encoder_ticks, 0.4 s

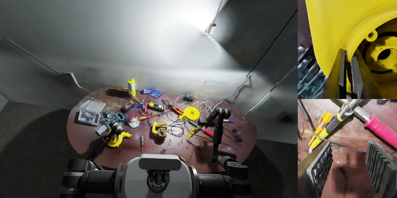R joints -69 75 100 -108 13 130 -6, 489 -427 155, 3 0 -100, -1 -100 0, 34. L joints -97 -84 130 -114 -1 114 63, 442 333 53, 12 9 -99, -97 22 -10, 4. Camera -97 49 1439, 55 0 -83, 3 -100 2
1268,2906,3190,817,2197,3523,1983,34,946,1087,3522,751,2041,3342,2761,4

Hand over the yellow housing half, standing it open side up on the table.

1268,2906,3190,817,2197,3523,1983,32,846,1033,3499,764,1978,3508,2747,0
